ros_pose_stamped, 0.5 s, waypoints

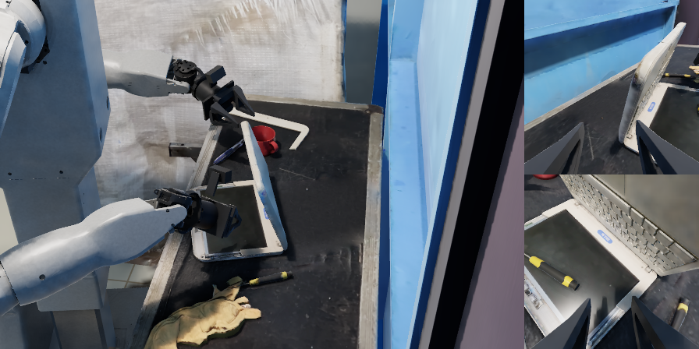R 391 -120 102, 53 55 -64, 78 -62 10, 40. L 434 184 160, 66 -74 -14, -75 -63 -19, 52. Camera 384 -1293 1139, 5 79 -62, 100 -7 0
right_pose: {position: {x: 0.3908, y: -0.1205, z: 0.1016}, orientation: {x: -0.807, y: -0.412, z: -0.398, w: 0.140}}
right_gripper: {position: 0.0397}
left_pose: {position: {x: 0.4345, y: 0.1837, z: 0.1599}, orientation: {x: 0.654, y: -0.375, z: 0.622, w: 0.211}}
left_gripper: {position: 0.0515}

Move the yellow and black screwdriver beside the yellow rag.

right_pose: {position: {x: 0.3626, y: -0.0469, z: 0.0830}, orientation: {x: -0.696, y: -0.646, z: -0.238, w: 0.203}}
right_gripper: {position: 0.0398}
left_pose: {position: {x: 0.4357, y: 0.1639, z: 0.1783}, orientation: {x: 0.519, y: -0.528, z: 0.607, w: 0.289}}
left_gripper: {position: 0.0528}
